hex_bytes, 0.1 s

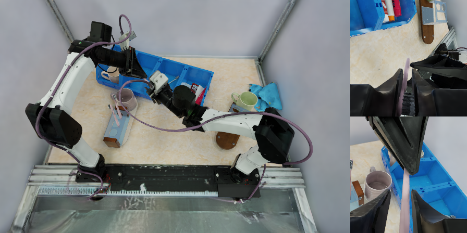R -92 591 478, -73 -3 69, 67 -26 70, 30. L -116 571 515, 80 54 26, 59 -67 -44, 12. Camera 874, 2 87 49, 100 -2 0

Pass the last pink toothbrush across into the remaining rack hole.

7FB8058027F47F88049E27FD8077FD800800800FFF
